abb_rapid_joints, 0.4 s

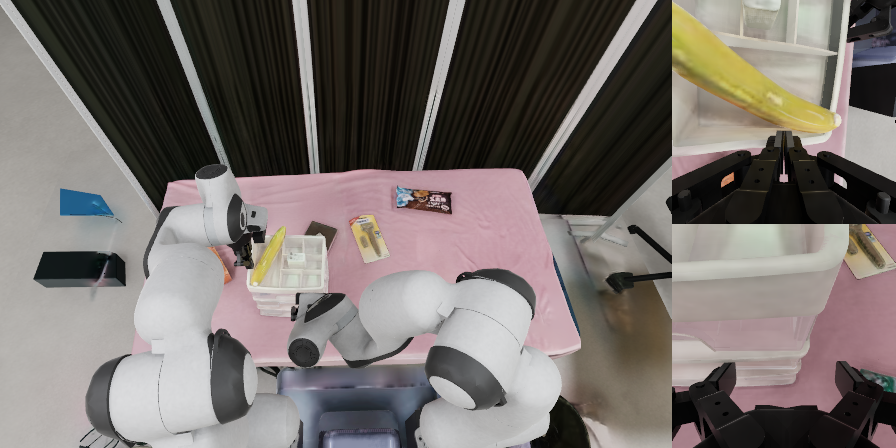R joints 9 6 45 -147 -83 145 84, 329 98 110, 61 -5 -79, -5 -100 2, 85. L joints 1 -13 5 -137 -1 113 50, 409 285 245, -19 -6 -98, -98 -1 19, 2. Camera -99 26 1244, 53 1 -85, -1 -100 -2
T_ROB_R: MoveAbsJ [9.2,6.0,44.9,-147.2,-82.7,144.5,84.5], vmax, fine, tool0;
T_ROB_R: g_MoveTo 84.5;
T_ROB_L: MoveAbsJ [0.9,-12.9,4.9,-137.5,-1.5,113.4,50.5], vmax, fine, tool0;
T_ROB_L: g_MoveTo 1.6;

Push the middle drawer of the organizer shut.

T_ROB_R: MoveAbsJ [9.5,9.6,44.4,-144.2,-84.7,143.6,84.4], vmax, fine, tool0;
T_ROB_L: MoveAbsJ [0.8,-12.2,5.0,-137.7,-1.7,112.9,50.8], vmax, fine, tool0;
T_ROB_L: g_MoveTo 0.5;
